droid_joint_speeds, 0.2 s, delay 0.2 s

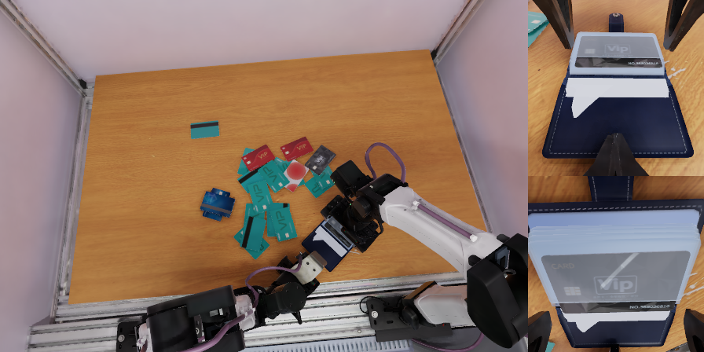R joints 27 90 52 -53 -10 78, 203 -167 40, -11 14 -98, -78 -63 0, 88. L joints -80 115 30 57 -26 -14, 145 -90 16, 57 -70 -43, -77 -63 1, 0. Camera 68 32 864, 34 -1 -94, -9 -100 -2

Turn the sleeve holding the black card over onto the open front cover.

[0.00, 0.01, -0.01, 0.00, 0.01, -1.78, 0.06, 0.00, -0.01, 0.01, -0.02, 0.00, 0.00, 1.00]
